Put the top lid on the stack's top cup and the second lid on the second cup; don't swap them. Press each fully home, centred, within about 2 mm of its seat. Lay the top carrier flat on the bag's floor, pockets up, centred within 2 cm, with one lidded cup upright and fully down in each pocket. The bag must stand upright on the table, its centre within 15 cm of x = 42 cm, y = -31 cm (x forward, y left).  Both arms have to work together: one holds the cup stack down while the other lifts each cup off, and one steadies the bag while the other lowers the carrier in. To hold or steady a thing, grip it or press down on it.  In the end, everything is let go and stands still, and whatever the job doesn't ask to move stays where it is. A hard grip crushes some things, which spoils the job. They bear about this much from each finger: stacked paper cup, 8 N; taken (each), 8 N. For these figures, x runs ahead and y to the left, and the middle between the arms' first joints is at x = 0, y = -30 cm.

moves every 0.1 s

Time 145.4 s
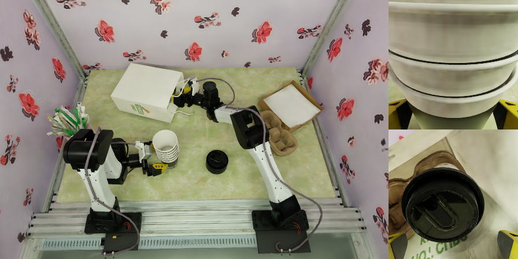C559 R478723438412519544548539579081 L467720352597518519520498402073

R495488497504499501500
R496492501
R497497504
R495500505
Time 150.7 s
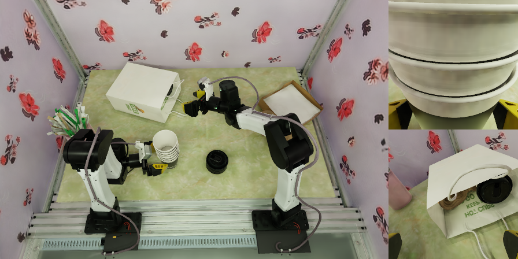C559 R492692405414531541549528583091 L467720352597518519520498402073

R504496450493500482500
R509508463492501484500
R508505461493500484500
R508499458495500484500
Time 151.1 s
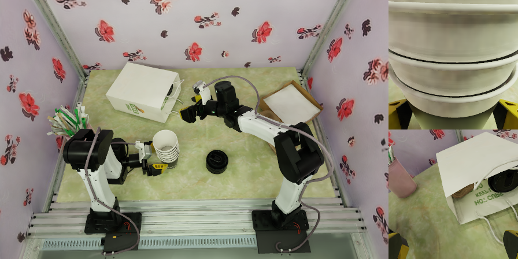C559 R490690396418541539552525582091 L467720352597518519520498402073

R506492451495499484500
R507491459497499487500
R508493459497499486500
R509496459497500484500
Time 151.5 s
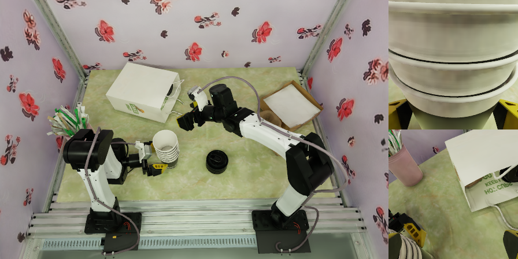C559 R488687384423552537553521582091 L467720352597518519520498402073

R507492452497499483500
R507488462499499487500
R507486463500499486500
R507490462500499483500
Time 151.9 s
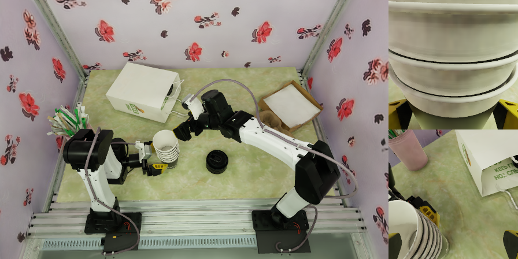C559 R486685373429562534554516583091 L467720352597518519520498402073

R506494456500498481500
R504498456500497481500
R507503463501498481500
R508506471501499482500
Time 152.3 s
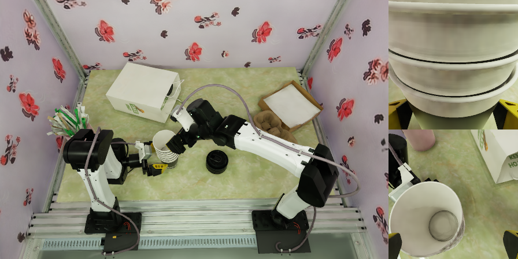C559 R481685360437571531551508586091 L467720352597518519520498402073

R509507477501499484500
R511507486500500487500
R510511491499500488500
R507513493499500489500
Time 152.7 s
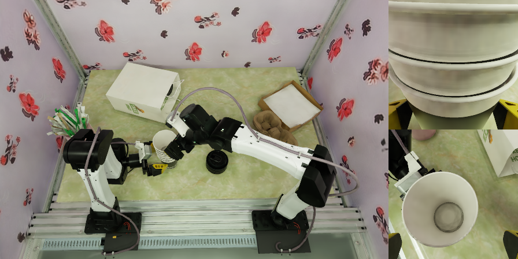C559 R480686356443576532551502586091 L467720352597518519520498402073

R505513492499499490500
R504511491499499491500
R504509492499499491500
R504508493500499492500
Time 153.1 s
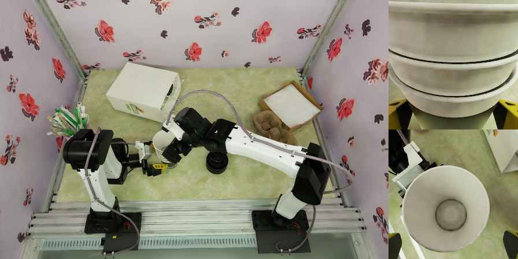C559 R478689354447579531550500587091 L467720352597518519520498402073

R504508492500499492500
R507507493499499492500
R508505495499499493500
R509503497499500494500
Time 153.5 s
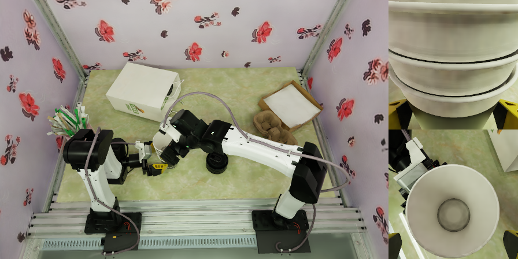C559 R477690353448580531549498587091 L467720352597518519520498402073

R510503497499500495500
R510503496499500495500
R510503496499500495500
R509502497499500496500
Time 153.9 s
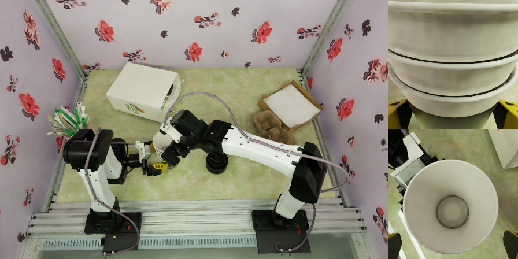C559 R478691353451581531550498587091 L467720352597518519520498402073

R506501497500499497500
R504499498
R502498499
R500497499
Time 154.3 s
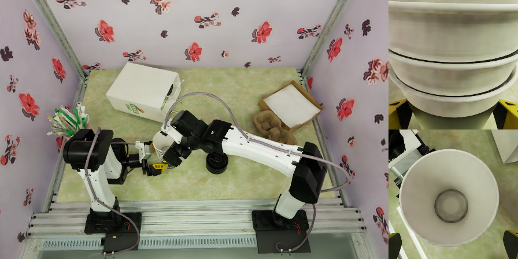C559 R479692352453583530549497587091 L467720352597518519520498402073

R500496500
R499496500
R499496500
R499496500
R500497500
R500497500
R500497500
R500497500
R495497501
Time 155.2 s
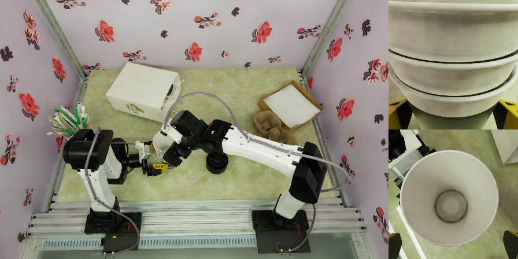C559 R479692352453583530549496587091 L467720352597518519520498402073

R491497503
R486498506
R485503507
R488513506498501497500
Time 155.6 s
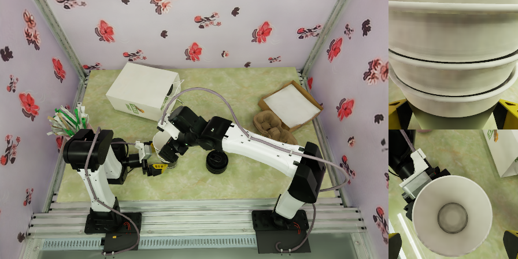C559 R475686354448579532549496587091 L467720352597518519520498402073

R490520505497501495500
R491521505497501495500
R491518506497501496500
R492517505497501496500
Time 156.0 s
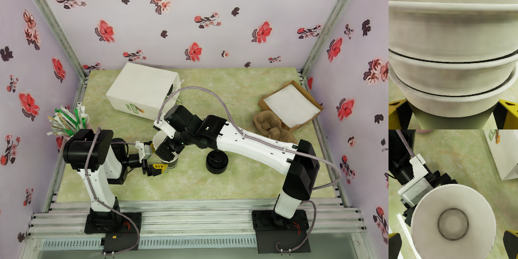C559 R473687355449580532548496587091 L467720352597518519520498402073

R493517505497501496500
R492518505497501496500
R493519505497501496500
R495519503497501496500
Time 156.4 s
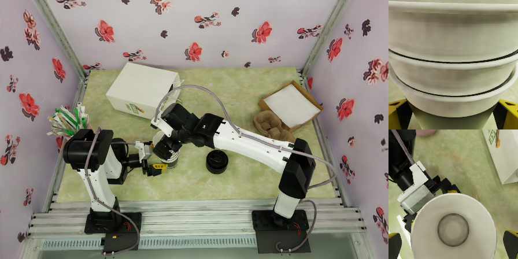C559 R471686356449580532548496587091 L467720352597518519520498402073

R497519502497501495500
R498518502497501496500
R498518502497501496500
R499519501497501496500
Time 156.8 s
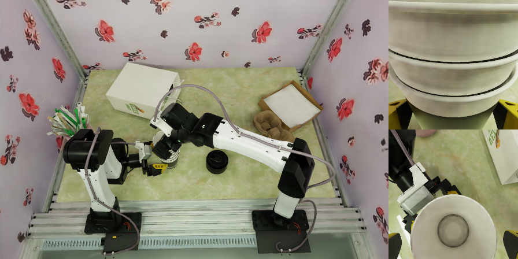C559 R470686357449580532548496587091 L467720352597518519520498402073

R499519501497501496500
R499517501497501496500
R500511500498501497500
R501504500
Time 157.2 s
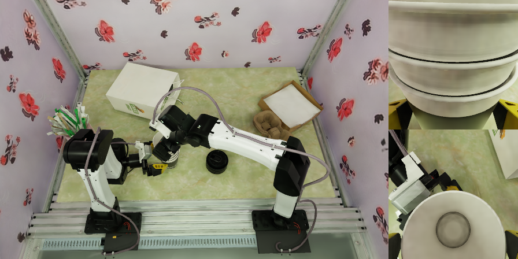C559 R470691357452583530548496587091 L467720352597518519520498402073

hold
R500498500
R500498500
hold
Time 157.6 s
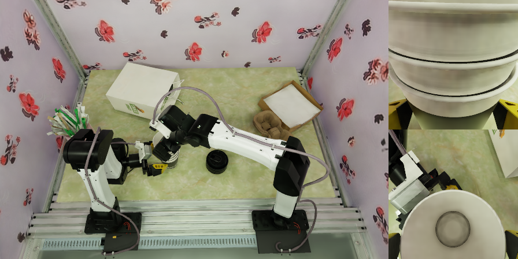C559 R470692357453583530549496587091 L467720352597518519520498402073

hold
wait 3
R500499500500500501495
R500499500500500501495
R500499500500500501495
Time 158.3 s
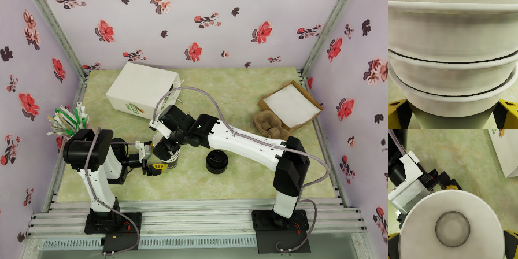C559 R470692357453583530549496587088 L467720352597518519520498402073

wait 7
R500493500
R500488500
R500474500
R500460500
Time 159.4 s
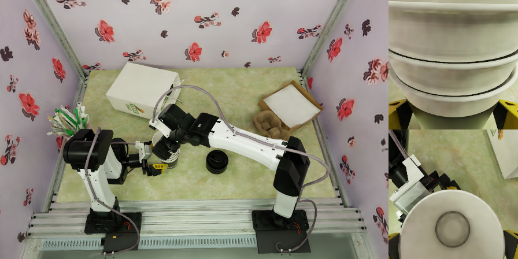C559 R470687357452582531549496587088 L467720352597518519520498402073

R500446500
R502444499
R504456497497499495500
R506472496495499492500
